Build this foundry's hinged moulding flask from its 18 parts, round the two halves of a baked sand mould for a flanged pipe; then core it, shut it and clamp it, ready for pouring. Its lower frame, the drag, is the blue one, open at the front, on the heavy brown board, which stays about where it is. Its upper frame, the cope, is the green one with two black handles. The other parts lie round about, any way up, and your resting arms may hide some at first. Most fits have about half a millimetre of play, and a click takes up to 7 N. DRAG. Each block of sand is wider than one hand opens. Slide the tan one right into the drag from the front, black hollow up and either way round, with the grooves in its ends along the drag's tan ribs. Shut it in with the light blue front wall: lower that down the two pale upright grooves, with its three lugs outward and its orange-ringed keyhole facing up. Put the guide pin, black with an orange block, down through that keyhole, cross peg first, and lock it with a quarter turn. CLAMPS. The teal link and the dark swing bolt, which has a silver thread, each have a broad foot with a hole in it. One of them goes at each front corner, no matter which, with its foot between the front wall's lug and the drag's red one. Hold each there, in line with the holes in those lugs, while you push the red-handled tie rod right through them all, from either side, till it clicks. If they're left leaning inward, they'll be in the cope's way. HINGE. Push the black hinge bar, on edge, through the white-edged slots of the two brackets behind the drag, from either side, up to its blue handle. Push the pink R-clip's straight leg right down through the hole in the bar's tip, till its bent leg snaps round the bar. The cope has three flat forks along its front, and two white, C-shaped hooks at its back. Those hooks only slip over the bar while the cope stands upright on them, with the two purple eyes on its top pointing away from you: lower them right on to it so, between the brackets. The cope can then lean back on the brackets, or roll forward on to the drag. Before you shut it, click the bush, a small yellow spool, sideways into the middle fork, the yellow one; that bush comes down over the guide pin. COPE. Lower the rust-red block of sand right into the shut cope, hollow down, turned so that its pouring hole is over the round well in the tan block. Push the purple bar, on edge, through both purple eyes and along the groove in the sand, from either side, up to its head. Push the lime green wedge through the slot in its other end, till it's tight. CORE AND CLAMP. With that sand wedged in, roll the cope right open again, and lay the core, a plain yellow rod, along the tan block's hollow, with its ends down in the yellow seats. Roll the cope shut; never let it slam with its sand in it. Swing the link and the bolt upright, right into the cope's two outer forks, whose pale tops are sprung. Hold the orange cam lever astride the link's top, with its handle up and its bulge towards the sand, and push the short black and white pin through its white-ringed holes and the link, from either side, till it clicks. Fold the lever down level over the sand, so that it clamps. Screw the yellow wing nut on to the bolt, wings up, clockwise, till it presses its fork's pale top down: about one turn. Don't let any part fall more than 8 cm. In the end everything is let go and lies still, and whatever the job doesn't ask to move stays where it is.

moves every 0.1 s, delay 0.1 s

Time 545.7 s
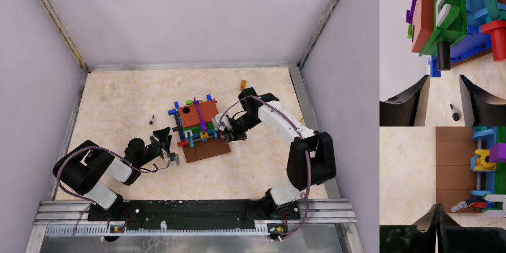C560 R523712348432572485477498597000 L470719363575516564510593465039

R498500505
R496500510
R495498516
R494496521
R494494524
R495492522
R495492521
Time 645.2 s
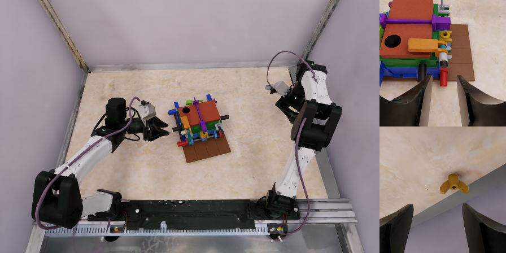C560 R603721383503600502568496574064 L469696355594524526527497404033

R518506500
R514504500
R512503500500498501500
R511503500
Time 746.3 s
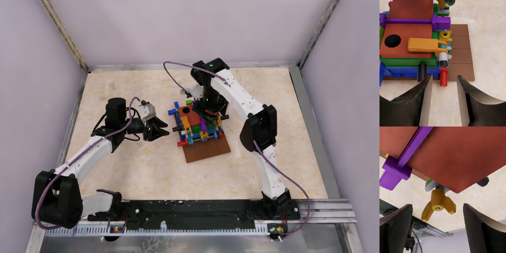C560 R517707371504600496556501583067 L469696355594524526527497404032

R500497498501471502500
R500496498501471503500
R499493499502471504500
R499491500504472505500
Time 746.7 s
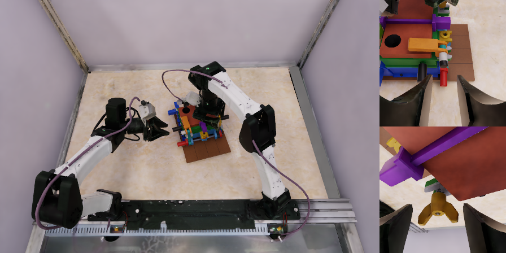C560 R518710370506600493532505595067 L469696355594524526527497404032

R498490500504472505500
R498491500504472505500
R497491502504479505500
R498493502504486504500
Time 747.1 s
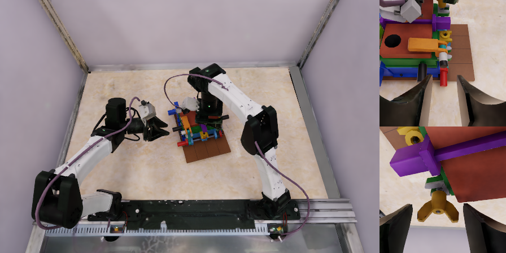C560 R518709369505600494507506600067 L469696355594524526527497404032

R499493502503493504500
R499493501503497503500
R499493500503498503500
R499492500503499503500
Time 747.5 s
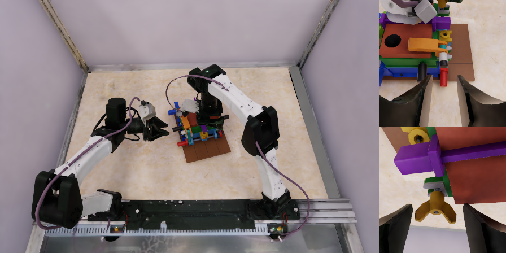C560 R518709369505600495498505600067 L469696355594524526527497404032

R499493500503500502500
R499494500502500502500
hold
R500502499
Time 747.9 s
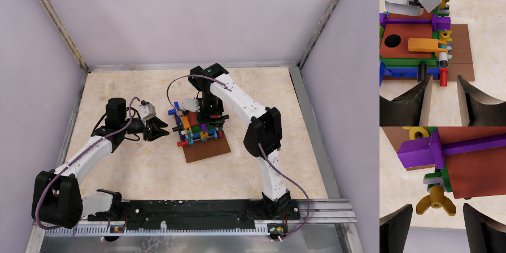C560 R518706370502600498497502600067 L469696355594524526527497404032

R500503499
R500502500
hold
hold
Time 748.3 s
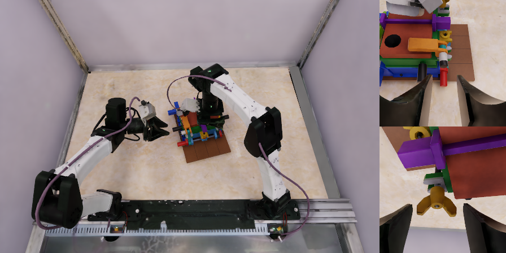C560 R518707369503600498497502600067 L469696355594524526527497404032

R500498501500505500500
R501496502500509499500
R501496502500509499500
R500497502500508500500
R502502499498506498460
R503504498497505498460
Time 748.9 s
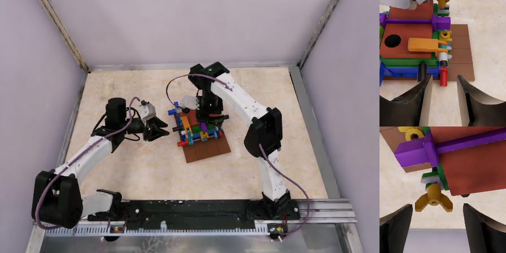C560 R517705370501600500501500600062 L469696355594524526527497404032

R503504500498504498460
R502504502499503499460
R502504502499503499460
R501504502499502499460
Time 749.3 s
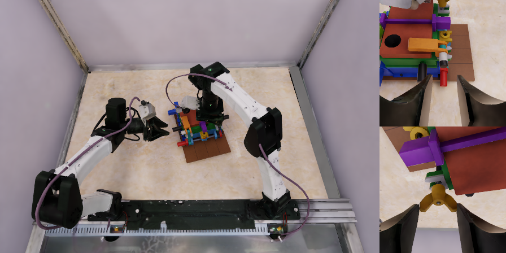C560 R517705369501600498503502600049 L469696355594524526527497404032

R501504501499509498490
R501504502499516498490
R501504502499522498490
R502503502499525499490
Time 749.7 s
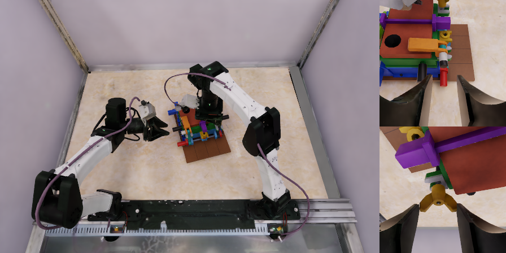C560 R517705370503600498511502599049 L469696355594524526527497404032

R502503502500527499490
R502503502500528499490
R502504502500528499490
R502504501499528499490
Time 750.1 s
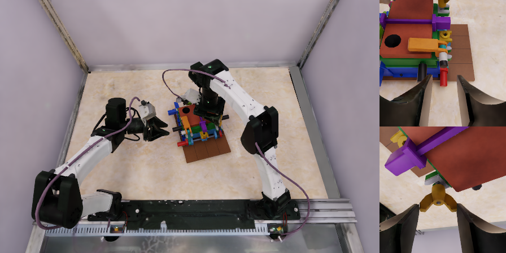C560 R517705371503600498538501592049 L469696355594524526527497404032

R502503501499528499490
R502503500499528499490
R502504500499528499490
R502504500499528499490
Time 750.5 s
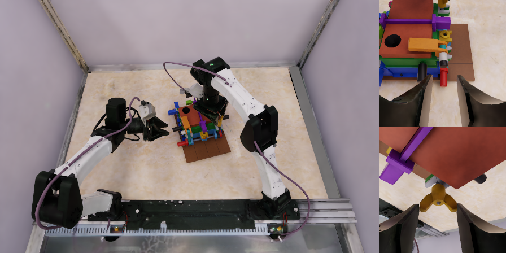C560 R517705371504600497558500581049 L469696355594524526527497404032

R502504500499529499490
R501503500499529499490
R501504500498529499490
R501504500498528499490
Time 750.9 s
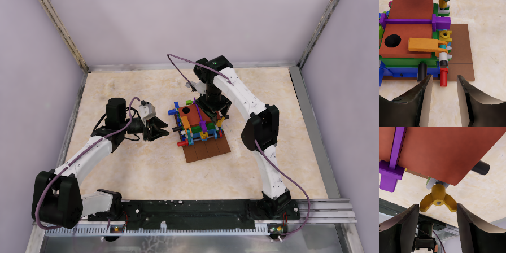C560 R518705372504600497578499563049 L469696355594524526527497404032

R501503499498528499490
R501504498498528499490
R501504498498528499490
R501504498498528499490
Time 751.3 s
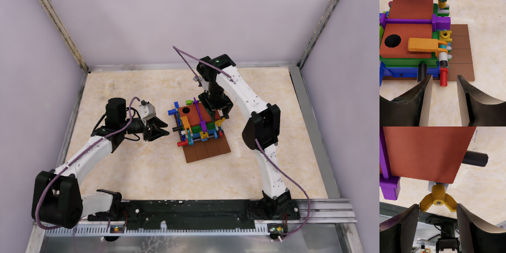C560 R518705373504600496591498540049 L469696355594524526527497404032

R501504497498529499490
R501504497498529499490
R501504497499529499490
R501503497499528499490
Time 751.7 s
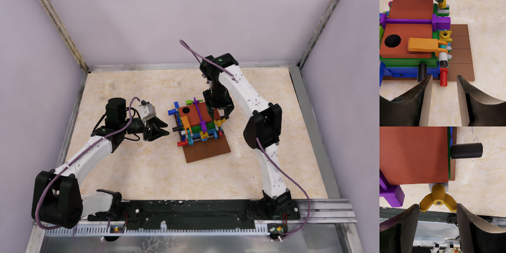C560 R519706373504600494599497511049 L469696355594524526527497404032

R500503497500528500490
R500503499500528500490
R500503499500528500490
R499503499500528500490
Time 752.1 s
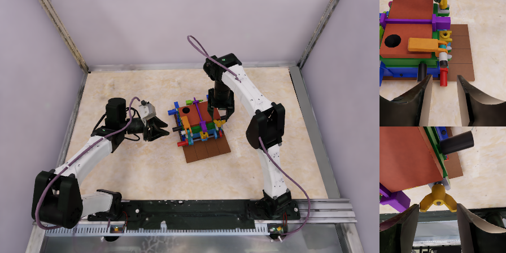C560 R520706373504600493599495489049 L469696355594524526527497404032

R500503499500529500490
R499503499501529500490
R499503498501529500490
R499503499501528500490
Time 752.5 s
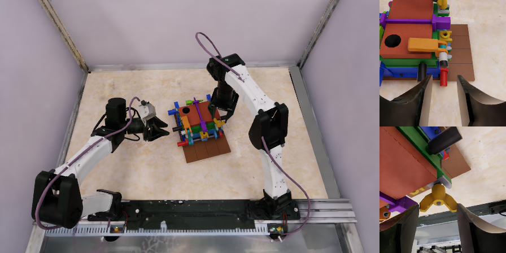C560 R521706373504600492593494463049 L469696355594524526527497404032

R499503499501528500490
R499503499501528500490
R498503498501529500490
R498503499501529500490
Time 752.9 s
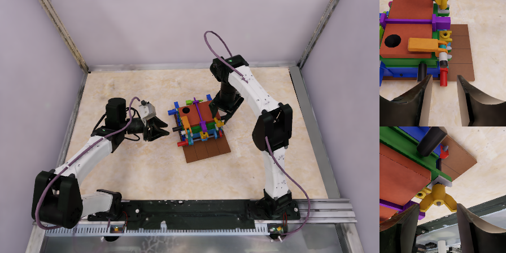C560 R522706373503600491580493440049 L469696355594524526527497404032

R498503499501529500490
R498503499501529500490
R498503499501528500490
R498503499501528500490
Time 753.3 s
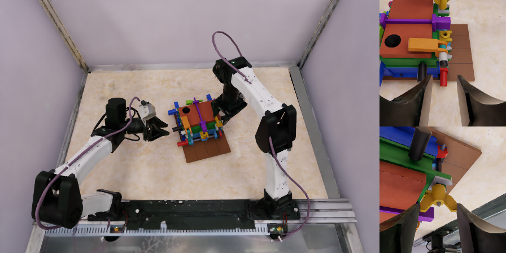C560 R523706373502600491561491421049 L469696355594524526527497404032

R498503499501528500490
R497503498502529500490
R497503498502529500490
R497503499502529500490
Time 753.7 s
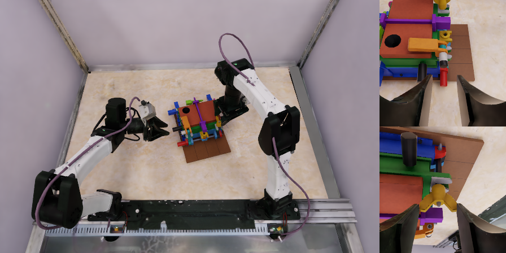C560 R523706372501600491534491407049 L469696355594524526527497404032

R496503499501528500490
R496503498501528500490
R496503499502520500490
R496503500502513501490
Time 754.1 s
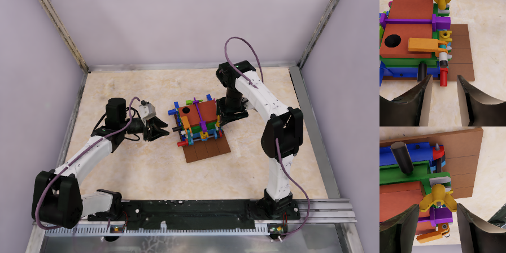C560 R524706371500600490512490401049 L469696355594524526527497404032

R496503500502506501519
R496503500502503501519
R496503500502501501518
R497501498
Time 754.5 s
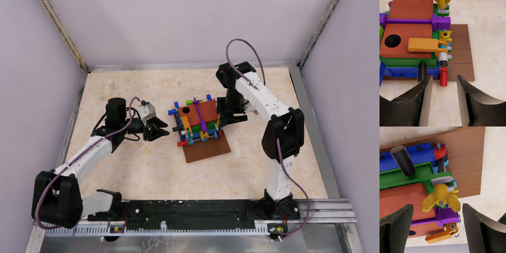C560 R523707372499600492504492400066 L469696355594524526527497404032

R498499495
R499497496
R500496497
R502495498501492501500
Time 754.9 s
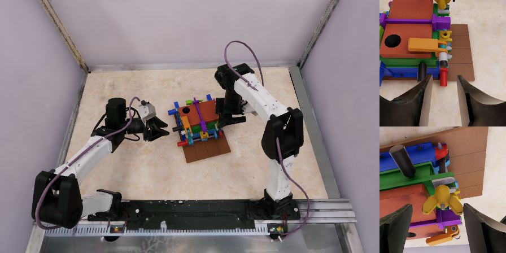C560 R522708372499600492504492400067 L469696355594524526527497404032

R502495499501485501500
R502496500500477501500
R502497501500473501500
R502497503500471501500
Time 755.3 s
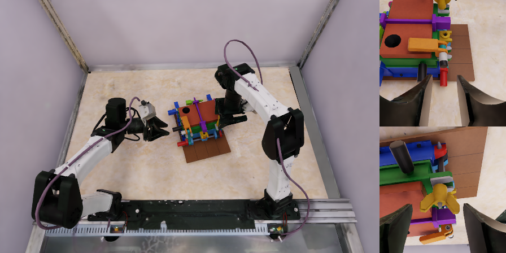C560 R522707372499600493514493401067 L469696355594524526527497404032

R502500502499470500500
R502504501497469499500
R502507500496468499500
R503507500496468499500
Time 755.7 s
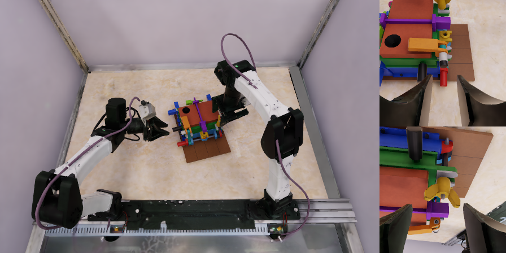C560 R521705373498600496539497408067 L469696355594524526527497404032

R503507499496468499500
R503506500496469499500
R502505500496469499500
R502506500496469499500
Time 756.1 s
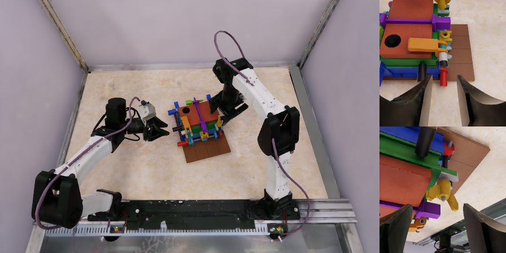C560 R521705374499600496562497421067 L469696355594524526527497404032

R502506499496468499500
R501506498496468499500
R500506498497468499500
R500506498497468499500
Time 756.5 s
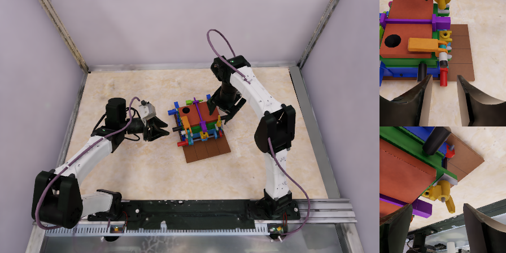C560 R520705374500600495580497440067 L469696355594524526527497404032

R501506499497468499500
R501506500497468499500
R501507501497468499500
R501507500496468499500
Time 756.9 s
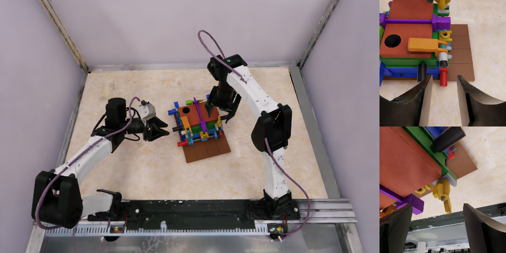C560 R519705374500600496593498463067 L469696355594524526527497404032

R501507500496468499500
R501507500497468499500
R502507499497468499500
R502506499497476499500
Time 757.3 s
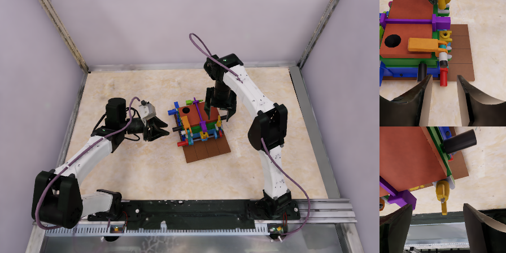C560 R519705373501600496600498492067 L469696355594524526527497404032

R502506501497484499500
R502507502497490499500
R501507502497494499500
R501507502497495499500
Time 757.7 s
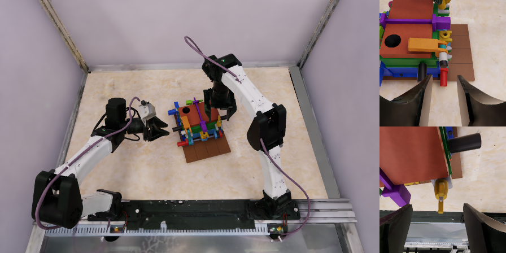C560 R519705373502600496600498503067 L469696355594524526527497404032

R501507502497496499500
R501507502497497499500
R501504501
hold
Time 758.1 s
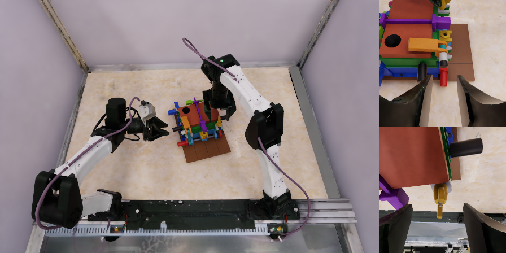C560 R519707373503600494600497507067 L469696355594524526527497404032

R501498500
R501498498
R501499498
R501499498
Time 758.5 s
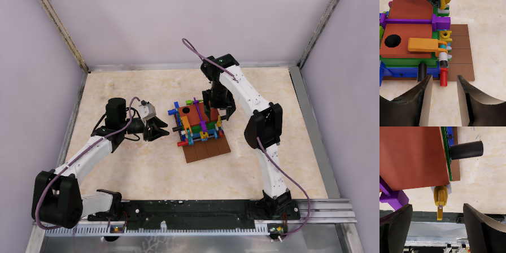C560 R519707374503600494600497508067 L469696355594524526527497404032

R501499498
R501499498
R501499498
R501499498
R501499498
R500499498500493500500
R500499498500485500500
R500499499500478501500
R499499499500474501500
R497499498500471501500
R496499499500470501500
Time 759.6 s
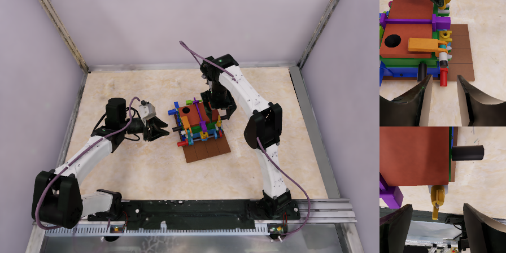C560 R519707373503600494597498523067 L469696355594524526527497404032

R497500499500470501500
R497500500500470501500
R498501500499470501500
R498501500499469501500
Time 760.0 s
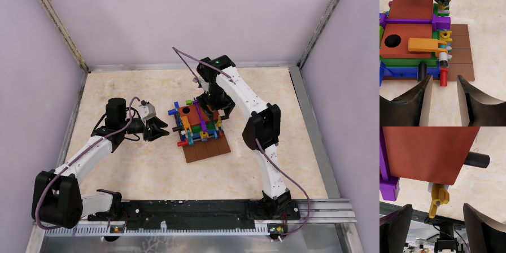C560 R518706372503600496588499548067 L469696355594524526527497404032

R497501500500469501500
R497501499500469501500
R497501499500469501500
R498501499500469501500
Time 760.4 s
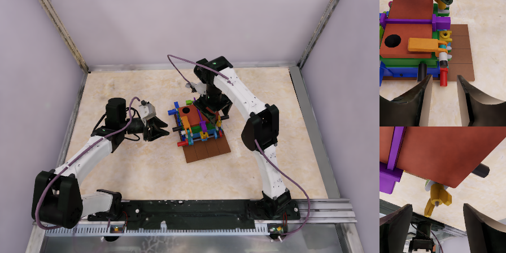C560 R518706372503600496572500569067 L469696355594524526527497404032

R498501499500469501500
R498500500501469502500
R497498500502469502500
R496496501502470503500
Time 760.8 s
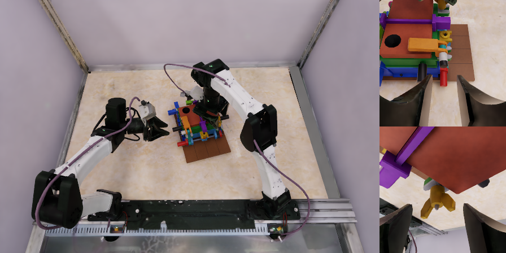C560 R518708370505600494551503586067 L469696355594524526527497404032

R495493503504470505500
R494492505505470505500
R495493504505469505500
R493493506505469506500
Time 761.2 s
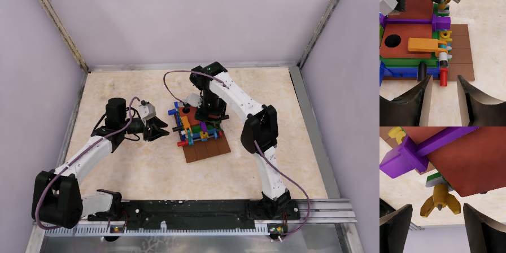C560 R519709368507599492528506596067 L469696355594524526527497404032

R493494506505469506500
R492495507505469506500
R492495508506477506500
R491495508506484505500
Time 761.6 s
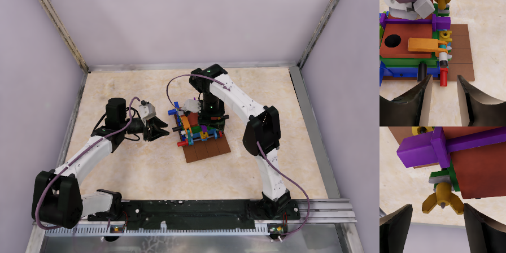C560 R520708367507599492499508600067 L469696355594524526527497404032

R491495508506491505500
R492495508505495504500
R492495507505496504500
R492495506505497504500
